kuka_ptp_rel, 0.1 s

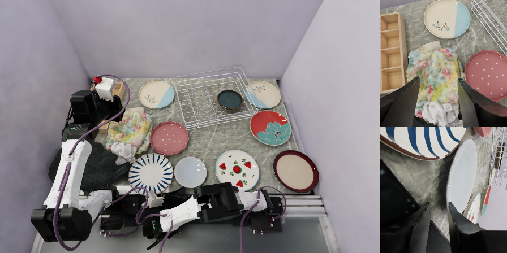R joints 102 132 83 -63 60 38, 62 27 23, 89 1 -46, 45 -22 87, 26. L joints 2 59 59 -27 16 8, 326 281 280, 87 -23 -43, -26 -97 0, 54. Camera -174 3 955, 52 -2 -85, -1 -100 2

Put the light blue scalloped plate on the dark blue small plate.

R: PTP_REL {A1 -0.02, A2 -0.11, A3 0.00, A4 0.05, A5 -0.08, A6 -0.13}
R: GRIP(26.8)
L: GRIP(54.0)
